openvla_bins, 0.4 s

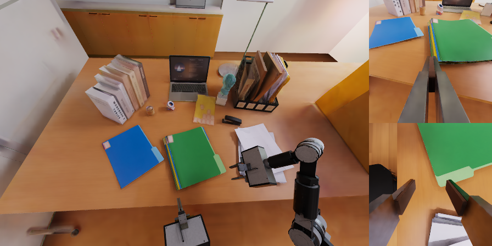R 228 232 612, -50 48 73, 0 -83 55, 45. L -23 334 556, -23 -43 87, 97 -18 17, 0. Base. Camera 745, 4 -55 -83

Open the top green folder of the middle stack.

128 128 128 128 128 128 151 128 128 128 128 128 128 0 140 118 131
